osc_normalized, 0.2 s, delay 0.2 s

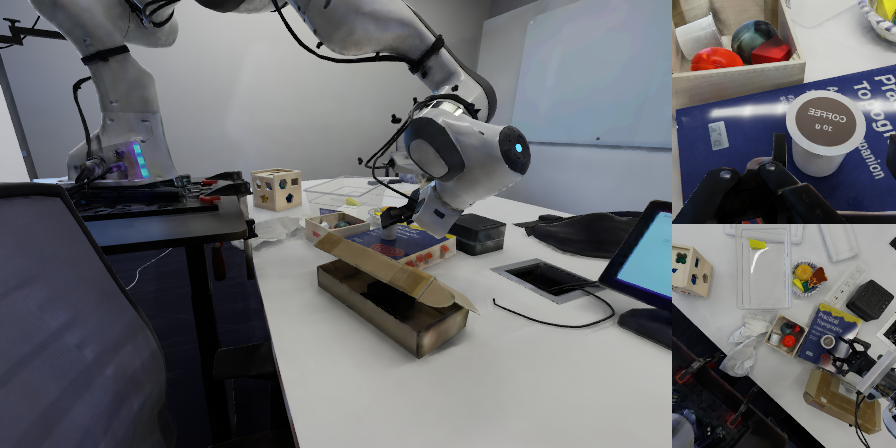R 542 -223 93, 1 83 -56, 100 0 2, 63. Camera 143 -812 315, 36 88 -31, 93 -38 0

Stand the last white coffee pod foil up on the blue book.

[0.003, 0.001, 0.156, 0.000, 0.000, 0.000, -0.46]
